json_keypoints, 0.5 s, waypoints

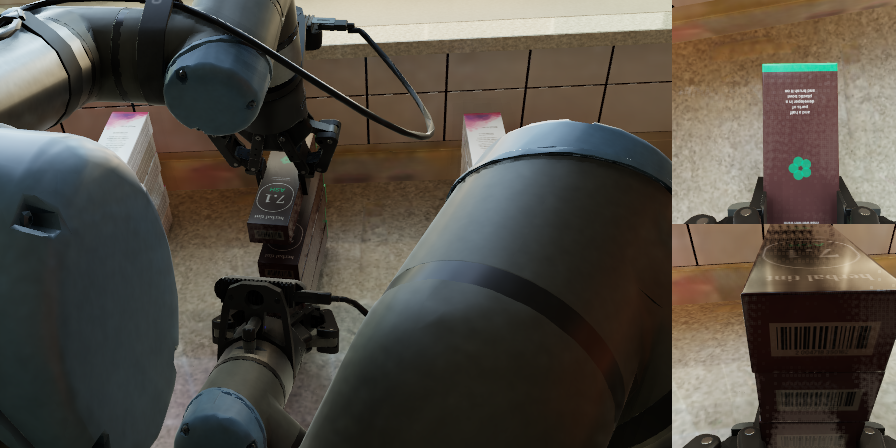R 631 85 31, 89 -13 -44, -15 -99 0, 44. L 700 83 161, 17 -2 -98, -15 -99 0, 43. Camera -4 -6 756, 73 4 -69, 0 -100 -5
{"right": {"points": [524.4, 100.3, 83.5, 635.9, 116.3, 31.1, 626.6, 53.0, 31.0]}, "left": {"points": [679.0, 85.8, 279.1, 695.1, 52.0, 160.9, 704.6, 114.1, 161.1]}}

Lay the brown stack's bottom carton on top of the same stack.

{"right": {"points": [543.3, 105.1, 74.5, 649.1, 102.2, 16.6, 645.5, 77.7, 16.6]}, "left": {"points": [681.5, 83.7, 276.9, 700.5, 69.7, 158.6, 703.7, 92.7, 158.7]}}
